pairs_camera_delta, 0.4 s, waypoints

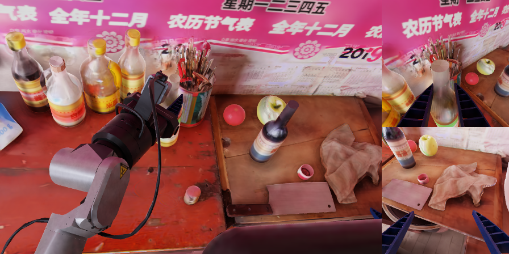R 477 187 847, -48 -34 81, 87 -29 40, 102. L -43 -70 780, 44 -53 73, 85 50 -15, 34. Camera 825, 16 -53 -83

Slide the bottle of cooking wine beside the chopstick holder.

L: position x=+22 y=+17 z=+0 rotation rx=-0.7 ry=+1.2 rz=+1.9 grip=-34
